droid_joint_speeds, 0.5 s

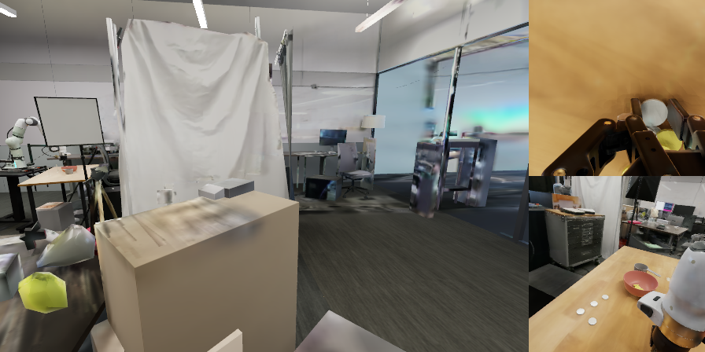R joints 18 26 3 -141 -9 168 -11, 431 186 13, 1 0 -100, -65 76 0, 27. Camera 2899 -3476 615, 7 98 -20, 100 -7 0

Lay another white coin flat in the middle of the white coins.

[-0.19, -0.02, 0.07, 0.42, 0.08, -0.44, -0.22, 1.00]
